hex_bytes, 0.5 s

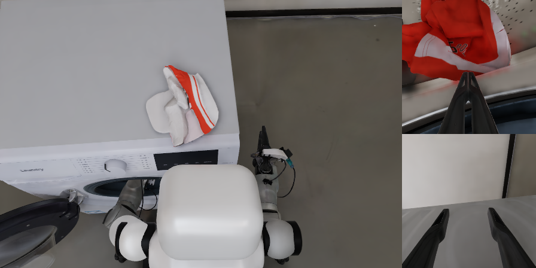R 221 1120 405, 5 10 99, -6 99 -10, 41. L -202 1267 324, 9 75 65, 98 6 -21, 1. Camera 1610, 0 94 33, 100 0 0

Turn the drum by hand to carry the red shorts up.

8008008008008008000007E387382285B7FE7FDF58
